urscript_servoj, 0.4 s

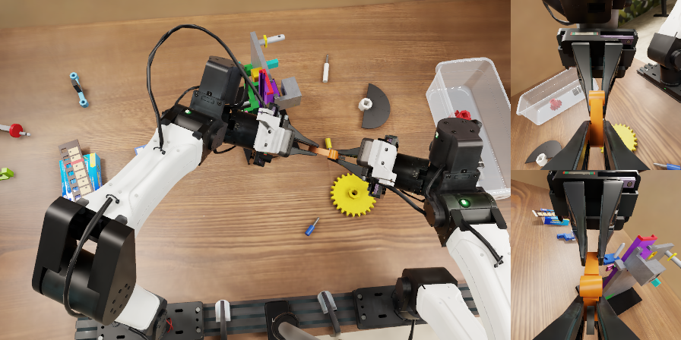R joints -2 49 31 -15 -61 -52, 234 -109 234, 44 86 -26, 87 -34 36, 9. L joints -28 93 66 -20 72 68, 246 -62 250, -26 -94 -22, -87 33 -36, 12. Camera -41 47 891, 37 -2 -93, -8 -100 -1
servoj([-0.0389, 0.8537, 0.5446, -0.2564, -1.0624, -0.9078]) # right
rq_move(230) # right
servoj([-0.4869, 1.6267, 1.1448, -0.3524, 1.2598, 1.1917]) # left
rq_move(224) # left

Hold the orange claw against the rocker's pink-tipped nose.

servoj([-0.0403, 0.8537, 0.5446, -0.2555, -1.0625, -0.9083]) # right
rq_move(197) # right
servoj([-0.4874, 1.6266, 1.1442, -0.3496, 1.2598, 1.1914]) # left
rq_move(255) # left
